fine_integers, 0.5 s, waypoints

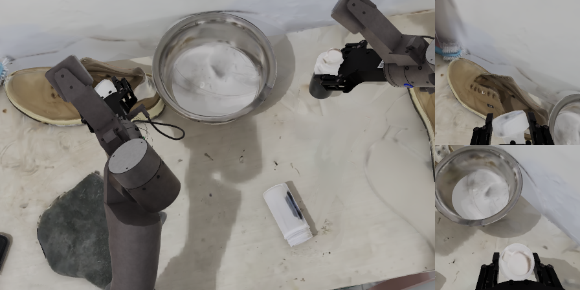R 537 -194 146, 43 48 -77, 75 -66 0, 47. L 532 187 155, 77 24 -59, 43 -87 22, 50. Camera 107 51 1053, 33 -4 -94, -13 -99 0
53696,-19377,14584,-24777,-11194,-9017,4673,53183,18655,15481,-26751,-7893,-14252,5025

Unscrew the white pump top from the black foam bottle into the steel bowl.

53661,-19284,15645,-24707,-11192,-9022,248,55305,12108,15885,-29021,-4132,-14118,836
